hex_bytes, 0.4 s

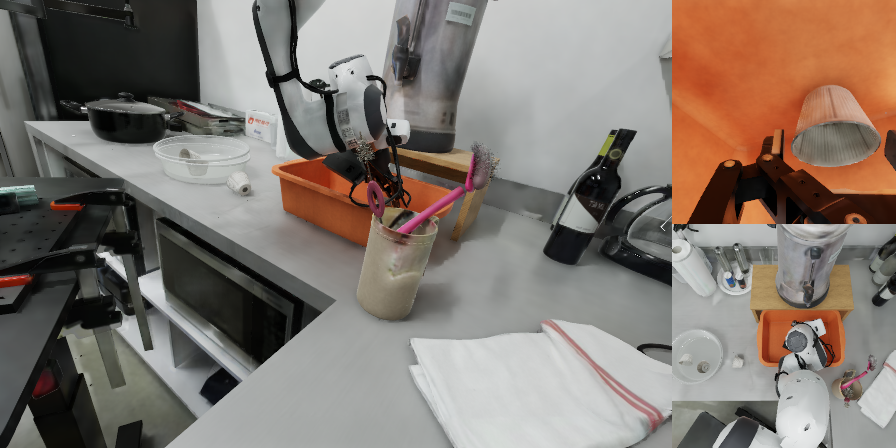R 166 250 707, 45 86 25, -48 0 88, 75. Camera 299, 6 42 91, 99 -14 0

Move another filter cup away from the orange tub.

7E57C369080180080B267
